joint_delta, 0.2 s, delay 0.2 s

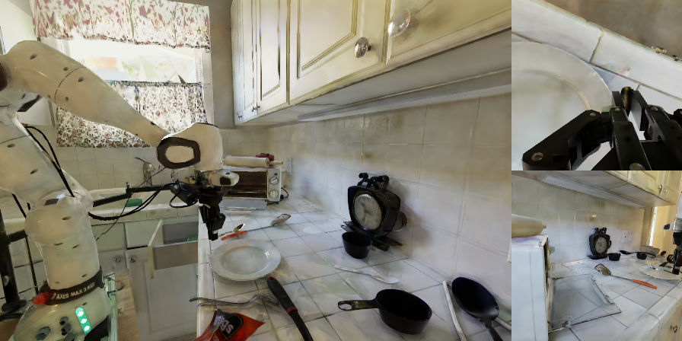R joints -1 -27 -21 -153 -9 128 -18, 357 -137 68, 2 3 -100, -8 100 3, 14. Camera 130 -728 368, 55 82 -15, 83 -56 -2

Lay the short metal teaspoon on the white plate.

R509591408584480507244486
